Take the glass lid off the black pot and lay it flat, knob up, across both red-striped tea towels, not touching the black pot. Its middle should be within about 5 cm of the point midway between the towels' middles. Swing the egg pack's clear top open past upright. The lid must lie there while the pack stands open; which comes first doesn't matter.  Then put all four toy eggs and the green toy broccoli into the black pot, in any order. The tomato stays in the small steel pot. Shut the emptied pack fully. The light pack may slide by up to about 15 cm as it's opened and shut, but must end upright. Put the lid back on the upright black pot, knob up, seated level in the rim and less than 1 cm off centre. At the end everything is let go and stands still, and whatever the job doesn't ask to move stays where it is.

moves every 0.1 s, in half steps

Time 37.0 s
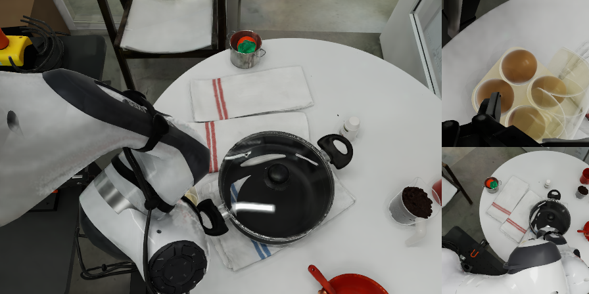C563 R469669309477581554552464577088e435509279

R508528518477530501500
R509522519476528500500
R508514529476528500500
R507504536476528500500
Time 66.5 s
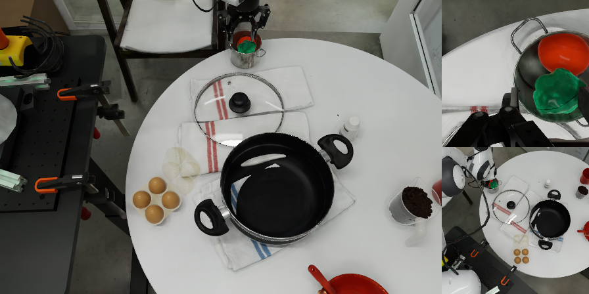C563 R512673423497600500599503516057e437526388

R524550509503496494500
R524544509503496494500
R520544508501496496500
R519546509
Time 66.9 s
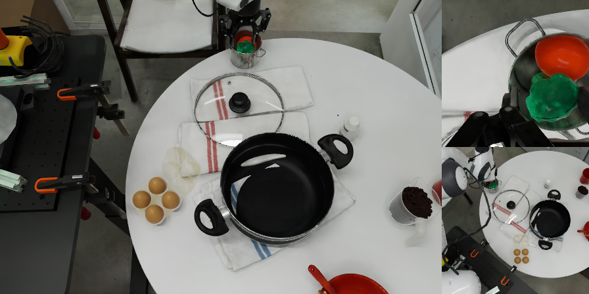C563 R513675423498600500599502516057e438529388

R517546508
R516542506
R514540505
R514540505
R514540505
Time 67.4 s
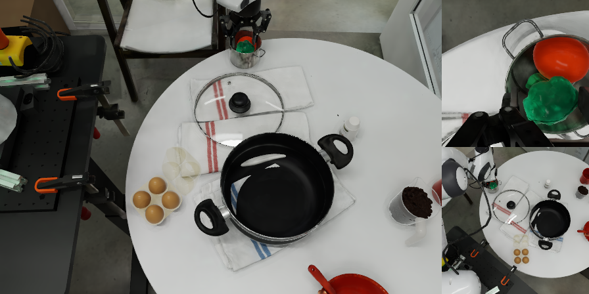C563 R513676423498600500599502517057e439530388

R514540505
R514538505
R514530502501498496460
R511518502501498496460
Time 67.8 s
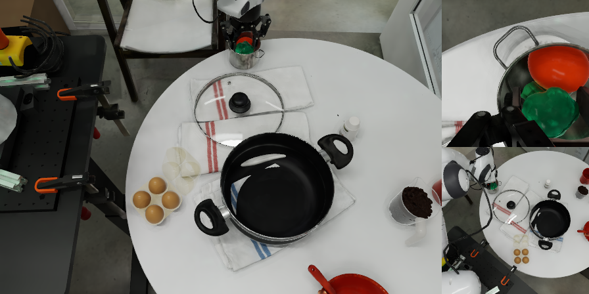C563 R514681424499600500598501518053e440534388

R509504502500500497460
R504504498500500500460
R501504499500500500460
R500504497
